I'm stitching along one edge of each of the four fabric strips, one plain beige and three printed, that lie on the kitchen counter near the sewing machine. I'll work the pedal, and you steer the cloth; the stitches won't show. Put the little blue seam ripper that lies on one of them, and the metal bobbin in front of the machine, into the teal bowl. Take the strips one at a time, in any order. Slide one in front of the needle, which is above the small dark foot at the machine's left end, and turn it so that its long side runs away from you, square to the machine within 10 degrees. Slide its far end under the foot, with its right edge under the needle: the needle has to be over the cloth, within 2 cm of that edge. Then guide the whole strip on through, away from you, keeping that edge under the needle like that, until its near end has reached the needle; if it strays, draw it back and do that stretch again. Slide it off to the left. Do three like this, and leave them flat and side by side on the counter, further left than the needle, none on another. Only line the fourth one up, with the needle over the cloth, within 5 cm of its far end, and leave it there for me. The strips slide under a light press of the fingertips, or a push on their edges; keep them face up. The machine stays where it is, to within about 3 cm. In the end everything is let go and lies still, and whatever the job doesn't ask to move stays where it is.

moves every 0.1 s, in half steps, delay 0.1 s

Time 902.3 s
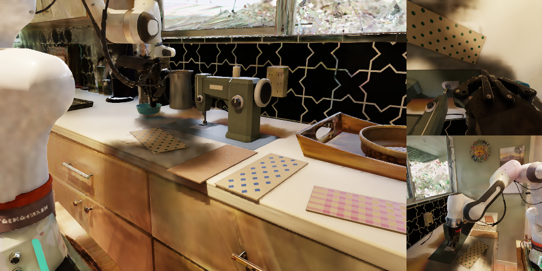C517 R454553517501600509422495563004e430440404

R517502371496506499500
R521504372496506499490
R524508373496506499497
R525510377496506499498
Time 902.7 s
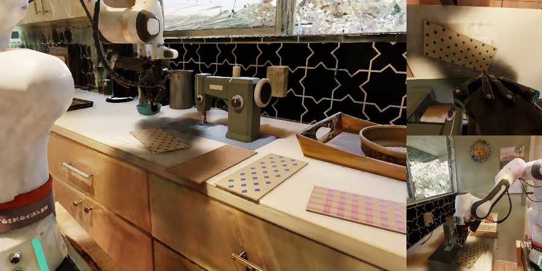C517 R458554502500600505424497565002e429436395

R528512379496506499500
R526514381496506499500
R526514387496504499500
R519510411
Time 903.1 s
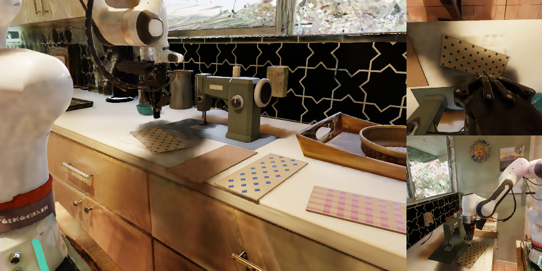C517 R462557488499600502426498568000e428434388

R514512423
R509516434499502496500
R508520439
R508518445
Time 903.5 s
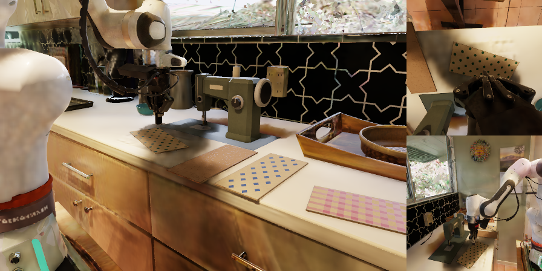C517 R465560480499600500427499569000e428433384

R509514449
R508508458
R506508465
R503510470
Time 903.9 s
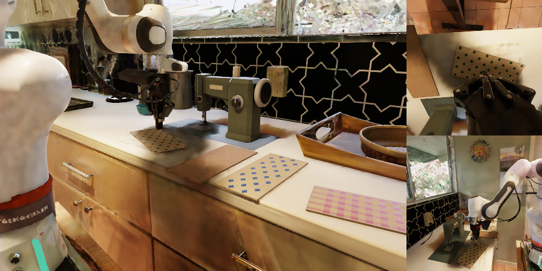C517 R466563476498600500428499569000e428433383

R502512472
R503516474
R504516474499500496500
R505514475
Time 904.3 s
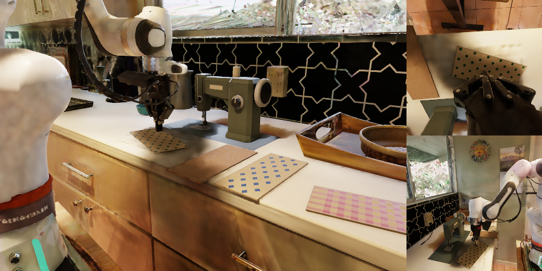C517 R466564476499600501428499569000e428433383

R506510479
R507508481
R505506482
R505506482
R505506482
R505506482
